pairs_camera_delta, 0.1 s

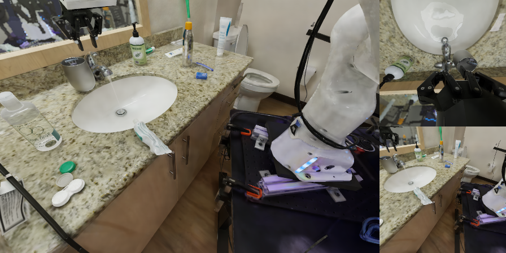R -363 -288 539, -22 58 78, -64 52 -57, 40. Camera 355, 5 -70 -71

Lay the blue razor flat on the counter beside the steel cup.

position x=-30 y=+7 z=-49 rotation rx=-1.7 ry=+10.3 rz=+8.0 grip=+20
